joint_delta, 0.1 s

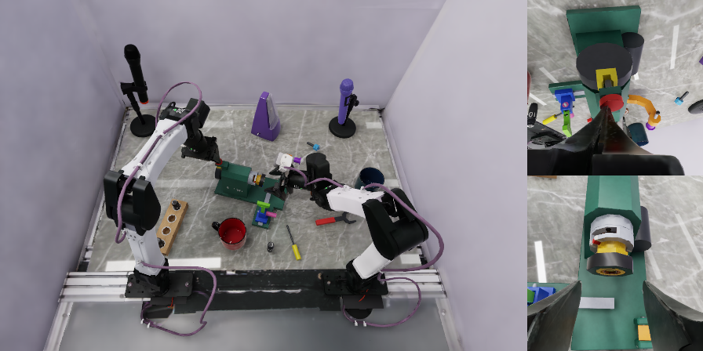R joints 26 93 39 27 -44 -26, 317 -41 120, 30 90 -31, 95 -27 14, 65. L joints -19 108 101 -75 5 -93, 359 142 180, 12 -13 -98, 95 -26 15, 0. Camera -165 17 978, 51 -4 -86, -2 -100 3

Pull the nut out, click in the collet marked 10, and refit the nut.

R512541493588500539501 L501511502497494501500
